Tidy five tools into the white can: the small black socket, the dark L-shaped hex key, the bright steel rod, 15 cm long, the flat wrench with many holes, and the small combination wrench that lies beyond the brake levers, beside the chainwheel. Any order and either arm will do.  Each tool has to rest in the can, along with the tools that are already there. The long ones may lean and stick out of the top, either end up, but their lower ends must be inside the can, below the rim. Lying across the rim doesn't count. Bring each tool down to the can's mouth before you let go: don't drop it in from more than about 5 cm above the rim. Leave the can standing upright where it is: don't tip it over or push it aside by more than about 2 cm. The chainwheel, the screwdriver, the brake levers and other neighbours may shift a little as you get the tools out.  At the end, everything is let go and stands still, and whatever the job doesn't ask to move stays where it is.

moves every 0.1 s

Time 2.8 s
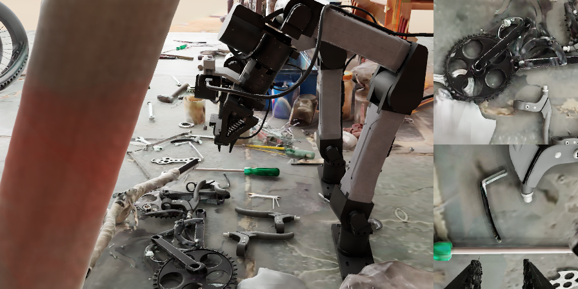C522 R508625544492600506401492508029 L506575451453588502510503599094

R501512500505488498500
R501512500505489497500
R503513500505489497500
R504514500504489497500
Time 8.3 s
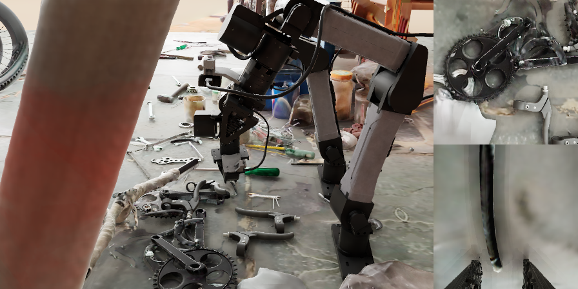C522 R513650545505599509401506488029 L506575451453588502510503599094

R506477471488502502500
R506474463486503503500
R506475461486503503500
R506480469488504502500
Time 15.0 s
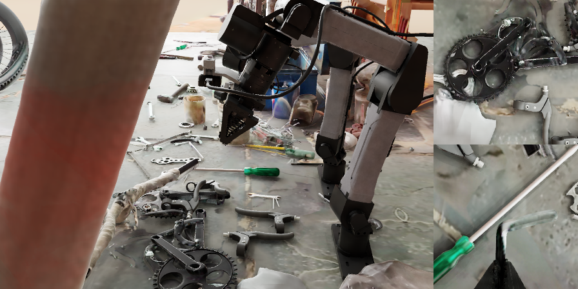C522 R515611566465591479441497581005 L506575451453588502510503599094

R487452538497523520496
R487452540498523521496
R486450541499522522496
R485451543500522522496
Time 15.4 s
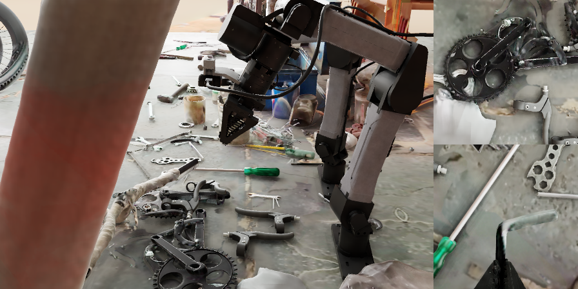C522 R516606578454587484464498593005 L506575451453588502510503599094

R485451545501521522496
R485452546502521521496
R486454548502520521496
R486457549502520520496
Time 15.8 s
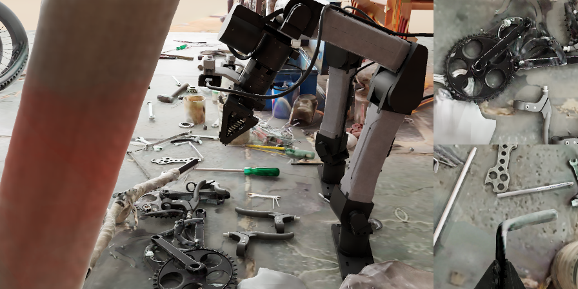C522 R516599590443582495487497599005 L506575451453588502510503599094

R486458551502520520496
R487457552502520520496
R487456553503520520496
R488455553504520521496
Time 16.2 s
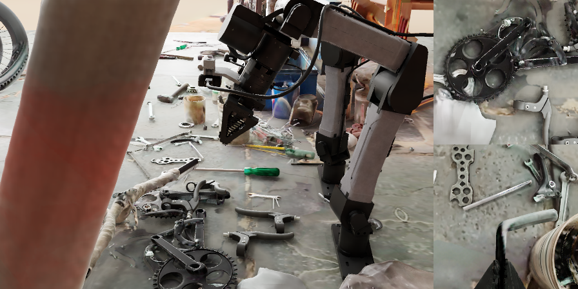C522 R516596603437578505510501600005 L506575451453588502510503599094

R489455553506520521496
R490455555507520521496
R490456555508521521496
R490457554510522521496
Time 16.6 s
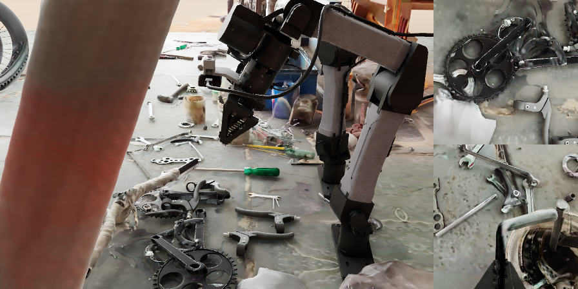C522 R516593615433573516528505596005 L506575451453588502510503599094

R491462550512523521496
R493468547513525520496
R496481537513523517496
R497480529515520516496
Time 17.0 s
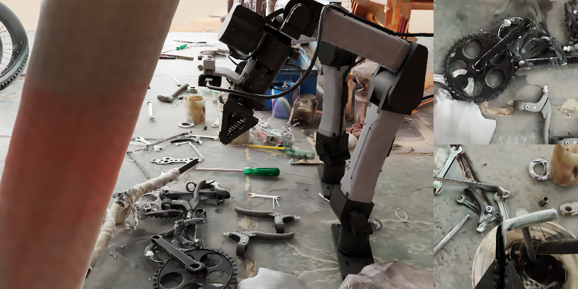C522 R515598625433567532551510586005 L506575451453588502510503599094

R496477523517514514496
R494471519518508514496
R491468516519504513496
R490472513518502512496
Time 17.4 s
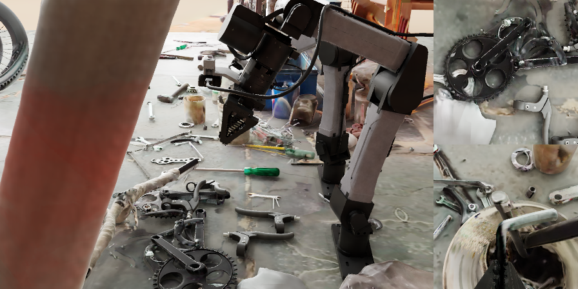C522 R517607627435565539558510581005 L506575451453588502510503599094

R490475512517501511496
R490476512517500511496
R489469513517500510496
R489470513516500510496
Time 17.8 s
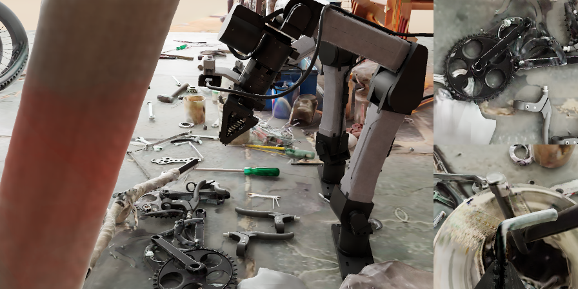C522 R517612627435564541559509580005 L506575451453588502510503599094

R489471513515500510496
R490475511514500509496
R490475511513499508496
R489474512513499508496
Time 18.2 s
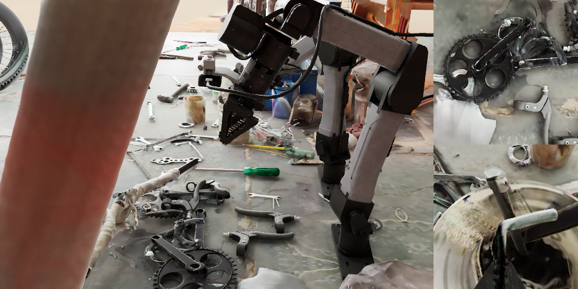C522 R517614627434562542559508580005 L506575451453588502510503599094

R489475512513499508496
R490479511512499508496
R490481510512499507496
R490482510511499507496
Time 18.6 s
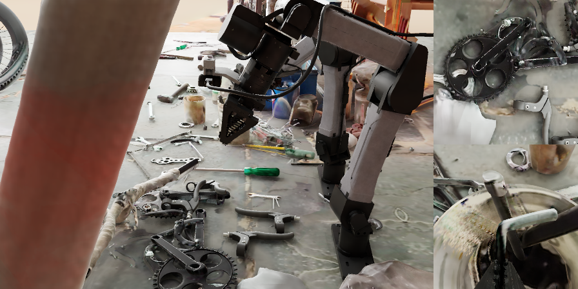C522 R517614628433560544559506581005 L506575451453588502510503599094

R491482509510499506496
R491482508509499506496
R492482507508499505496
R492483507508499505496
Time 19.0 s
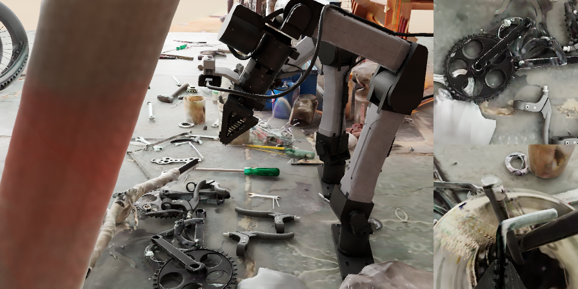C522 R516614629433558545559506581005 L506575451453588502510503599094

R492483507507499505496
R492483507507499505496
R493483506507499505496
R493483505507499505496
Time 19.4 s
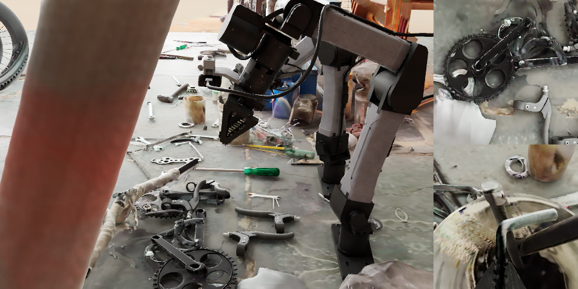C522 R516613629432557546559505581005 L506575451453588502510503599094

R494484505506500504496
R496487504504500503496
R498490502503500502496
R500492502
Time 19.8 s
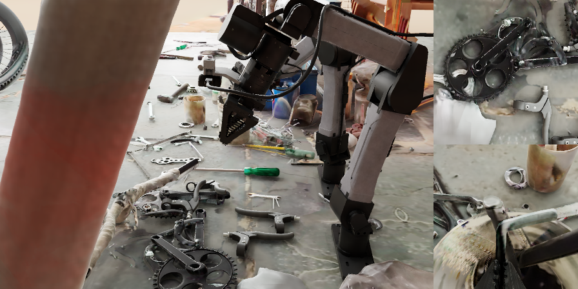C522 R514611630430554548558503581005 L506575451453588502510503599094

R500493501
R500494500
R500495500
R500495500
R500495500
R500495500
R500495500
R500496500
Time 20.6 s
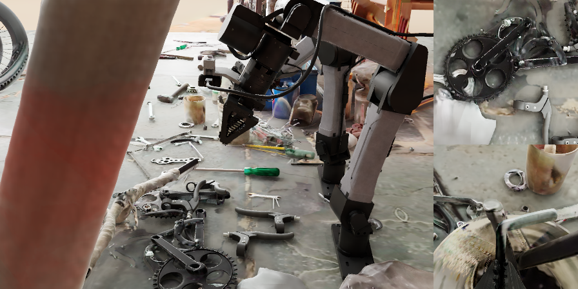C522 R514611630430553548558503581005 L506575451453588502510503599094

R500497500
R500498501
hold
hold
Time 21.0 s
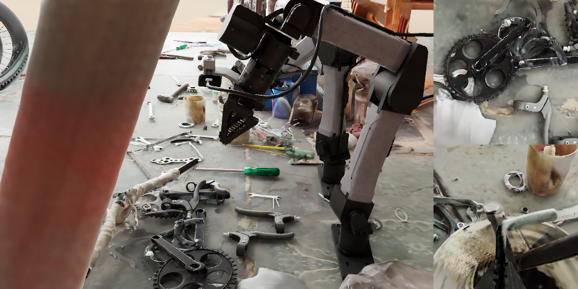C522 R514610630430553548558503581005 L506575451453588502510503599094

R500499501500500500534
R500499501500500500534
R500499501500500500524
hold
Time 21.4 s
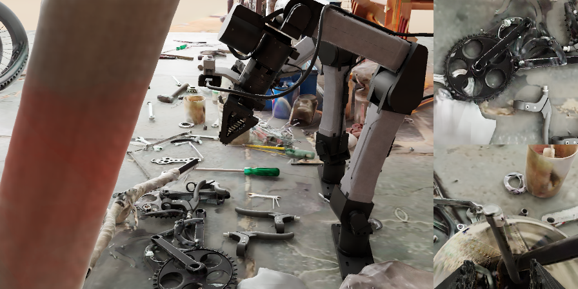C522 R514609630430552548558503581037 L506575451453588502510503599094

hold
R501502499
R501502499
R501502499
R500491499499508500500
R499480499499517499500
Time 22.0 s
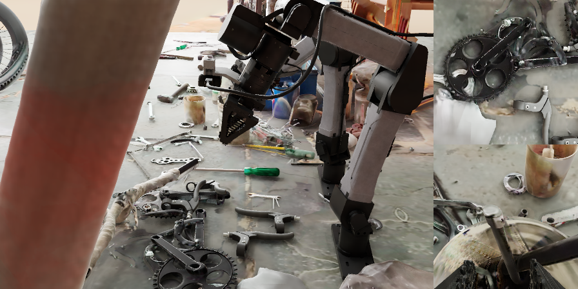C522 R514609630430552549559503581037 L506575451453588502510503599094

R491474502499524499500
R485474508499528498500
R481487516498532497500
R479501521496534496500
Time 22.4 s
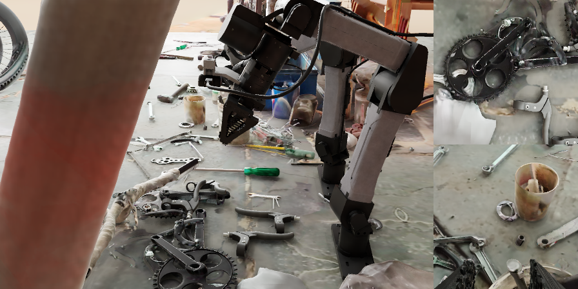C522 R504594630441548565575503566037 L506575451453588502510503599094

R477520525494535494500
R478531526493534492500
R480534526494534492500
R481532526495534493500
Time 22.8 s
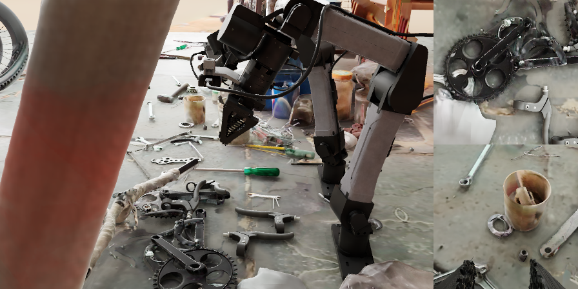C522 R491595637460552576590504544037 L506575451453588502510503599094

R484537526495535494500
R487544524495535493500
R498555521495535493500
R507563518495535492500
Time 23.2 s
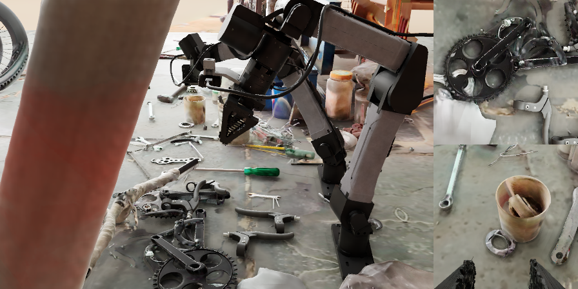C522 R481601646482553583598507516037 L506575451453588502510503599094

R518569515496533492500
R523569513497531492500
R526567509498526492500
R524559508499521492500
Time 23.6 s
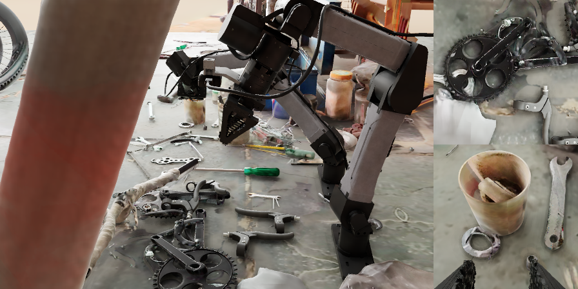C522 R482616650503556583599507491037 L506575451453588502510503599094

R523551506499517492500
R520538505500512492500
R519535505499510492500
R518535505499509491500
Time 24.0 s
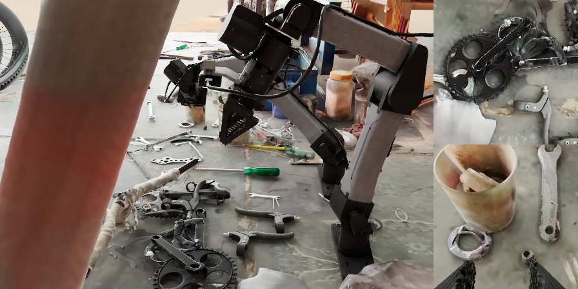C522 R483621651509555583598509483037 L506575451453588502510503599094

R517538505499508490500
R518540505498507489500
R519539504498507489500
R519536505498507490500
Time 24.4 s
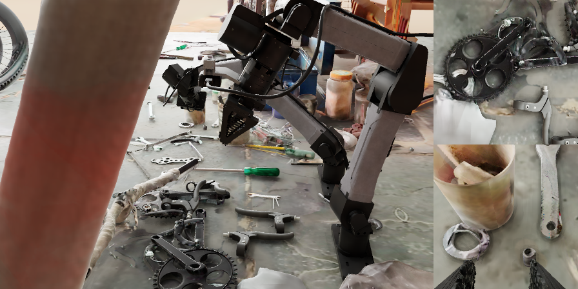C522 R483625652511556582598509480037 L506575451453588502510503599094

R519534506498507490500
R520534506498507490500
R520533505498506489500
R521531504498506489500
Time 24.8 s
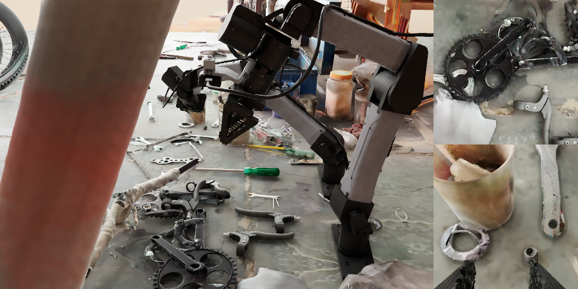C522 R483627652513556582597510478037 L506575451453588502510503599094

R520529503498505489500
R519527503498505489500
R519527503498505489500
R519527503498505489500
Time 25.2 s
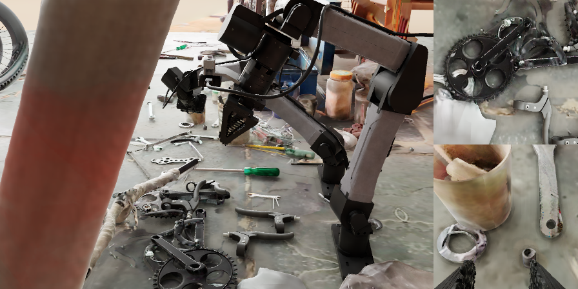C522 R484627653514555582597509477037 L506575451453588502510503599094

R518526502498504490500
R513517501499503493500
R507506500500501496500
R503502498
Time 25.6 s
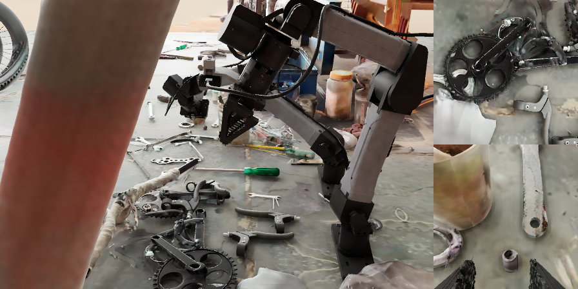C522 R488633654521555581596501474037 L506575451453588502510503599094

R501503498
R499501498
R498498499
R498497499
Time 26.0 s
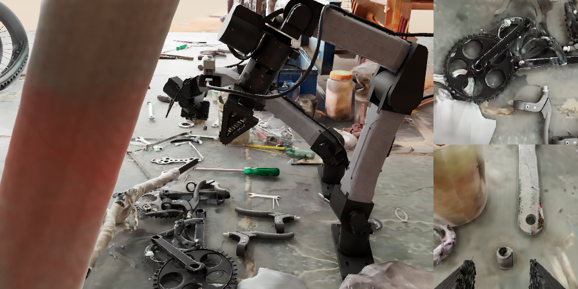C522 R489635653523555580596499473037 L506575451453588502510503599094

R498497500
R496494500
R496493501
R496493501
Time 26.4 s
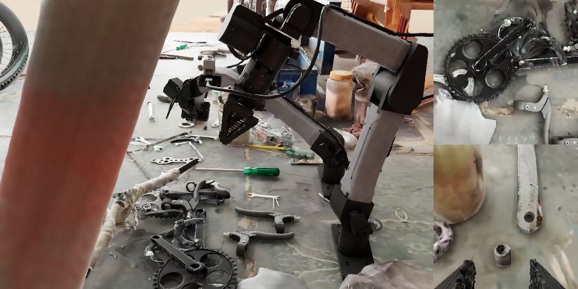C522 R489636653523555580596499473037 L506575451453588502510503599094

R497494501
R497494501
R498494501
R498495500
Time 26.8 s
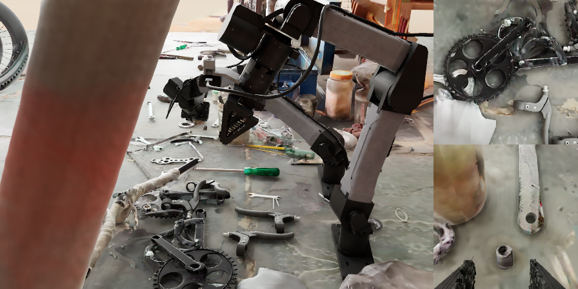C522 R489635653522555580596499474037 L506575451453588502510503599094

R498495500
R501502505497500502500
R503509509494500503500
R504516512490500504500
R509528513487500503500
R511537508487500499500
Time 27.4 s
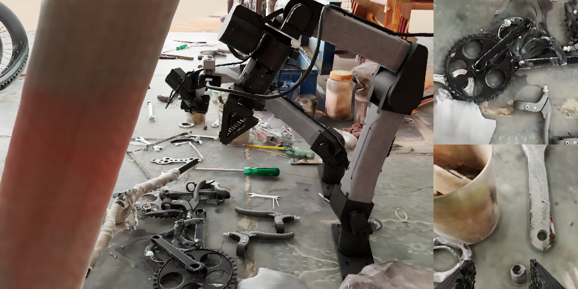C522 R488630658518558580596508473037 L506575451453588502510503599094

R511550501487499496500
R507551497489499495500
R504547496491499496500
R504544497493499496500
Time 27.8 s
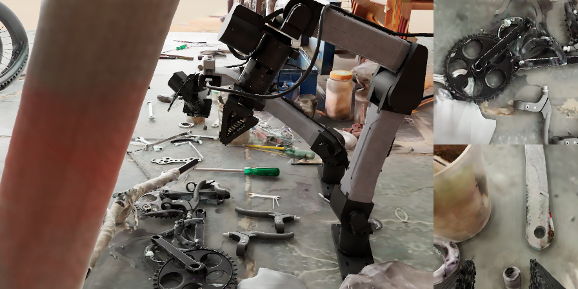C522 R490635659518561577596506473037 L506575451453588502510503599094

R505542498493499496500
R505542500494499496500
R505542501494499496500
R506544501494500496500
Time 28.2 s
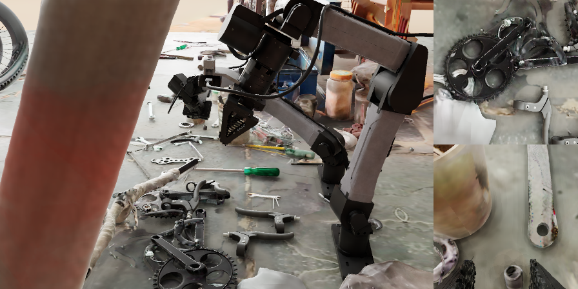C522 R489638659518562577596505474037 L506575451453588502510503599094

R507542500494500496500
R506538500494500497500
R505533500495500497500
R505532499495500497500
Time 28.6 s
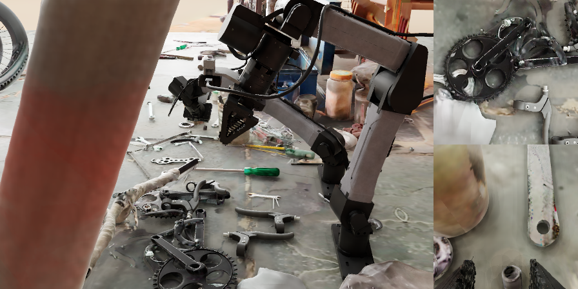C522 R490640660518562576596504473037 L506575451453588502510503599094

R505532499495500497500
R505531499495500497500
R505528499495500497500
R504518499497500499500
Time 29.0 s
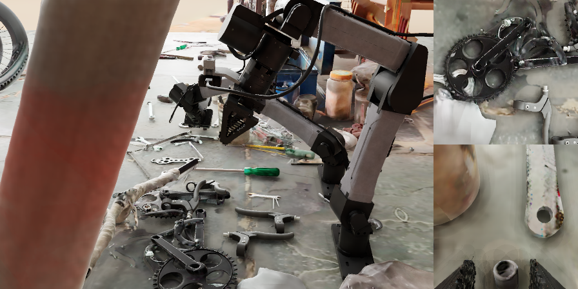C522 R491648659520564574596501473037 L506575451453588502510503599094

R501505499
R500498499
R501498498
R501498498
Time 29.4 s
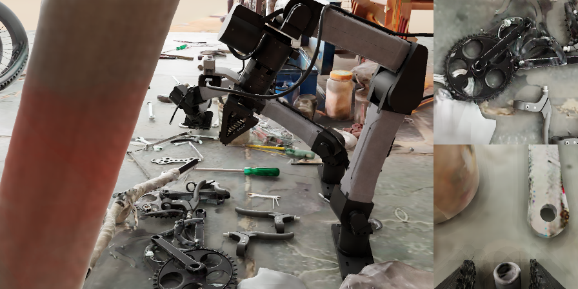C522 R491649660520564574596502473037 L506575451453588502510503599094

R501498497
R501498497
R501498497
R501497497
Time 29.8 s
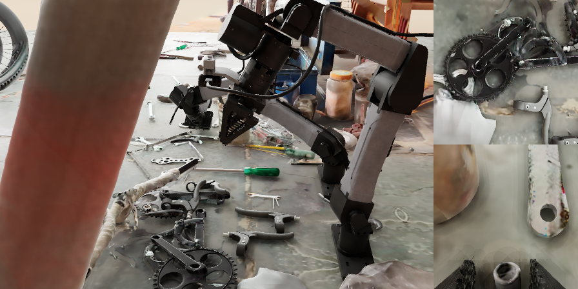C522 R491649660520564574596502473037 L506575451453588502510503599094

R501497498
R500498498
R500498499
R500498499
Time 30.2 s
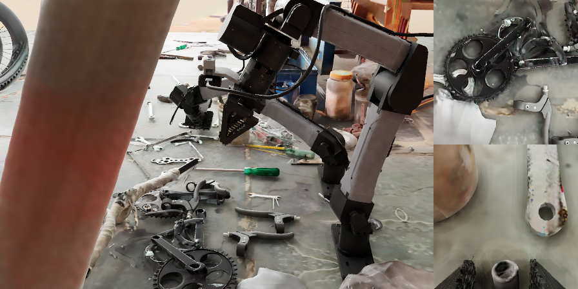C522 R491649660519564574596502473037 L506575451453588502510503599094

R500497499499500500463
R500498499499500499463
R500498500500500499484
R499498501501500500487
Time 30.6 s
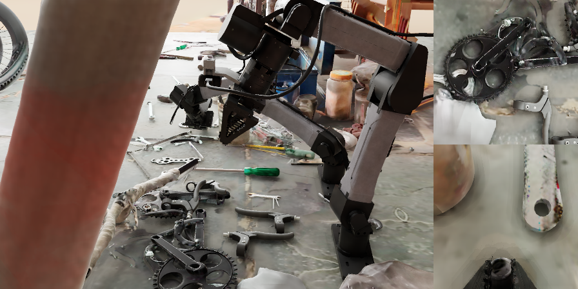C522 R492649659520566573596500474014 L506575451453588502510503599094

R498497503502500501487
R498498503502500501487
R498497503
R498498503
R499498502
R498498502
R499498502
R499498502
R498498502
R498498502
R499498502
R499498502
R499499501
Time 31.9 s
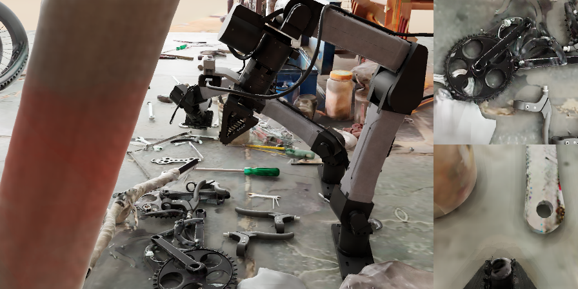C522 R491648659519565573597501474014 L506575451453588502510503599094

hold
hold
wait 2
R499483495
R497467490499499500490
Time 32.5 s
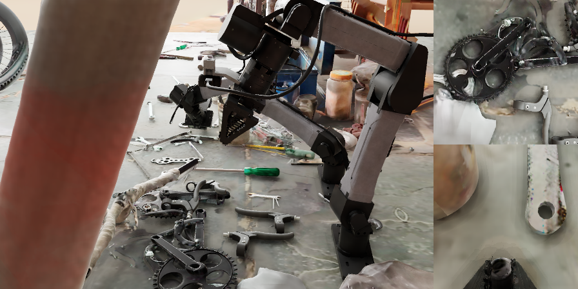C522 R491648659519565573597501474014 L506575451453588502510503599094

R493447483498496500490
R489428478498493502490
R484415470497489503490
R484431474497490504490
